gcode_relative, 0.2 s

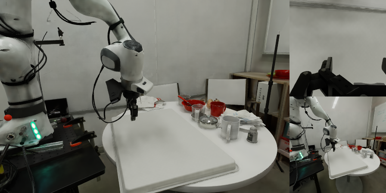R 397 -117 156, 10 38 -92, 24 89 39, 83. Camera 63 -800 459, 50 82 -28, 84 -53 -5

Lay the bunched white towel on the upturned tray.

G91 G1 X11.9 Y22.2 Z0.0 A-1.5 B0.5 C0.3 S87.4
